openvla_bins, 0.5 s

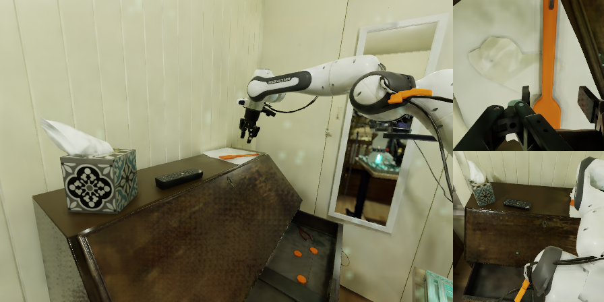R 102 -62 973, -19 88 43, 49 47 -74, 57. Camera 634, 6 -97 -22

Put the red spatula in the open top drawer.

123 152 139 127 127 127 122
